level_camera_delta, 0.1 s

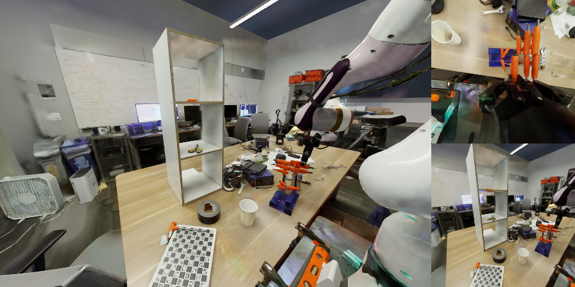R 466 307 662, 0 98 20, 65 -15 75, 16. Camera 602, 0 28 96, 100 1 0

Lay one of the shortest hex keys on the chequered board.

R447461467493501510484
